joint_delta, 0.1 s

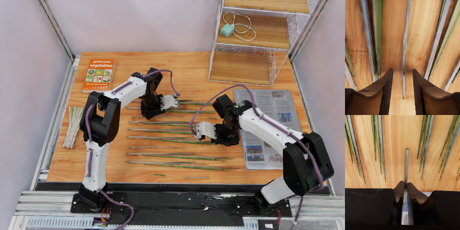R joints 30 87 58 -58 -9 -61, 226 -187 64, -1 17 -99, 100 1 -1, 3. L joints -24 124 94 -55 9 62, 384 138 15, 2 -18 -98, -100 -6 -1, 24. Camera -168 8 960, 50 2 -86, 2 -100 -2

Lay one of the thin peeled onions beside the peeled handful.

R500500500500500500498 L500500500500501500479
